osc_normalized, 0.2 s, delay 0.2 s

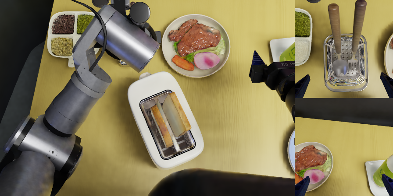R 446 -223 250, 83 12 -55, 15 -99 2, 103. L 497 135 140, 46 8 -88, 17 -99 1, 103. Camera 141 47 900, 25 2 -97, 10 -100 0

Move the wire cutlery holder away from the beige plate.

[0.000, 0.000, 0.000, 0.000, 0.000, 0.000, -1.00, -0.004, -0.009, -0.007, -0.001, 0.003, -0.001, -1.00]
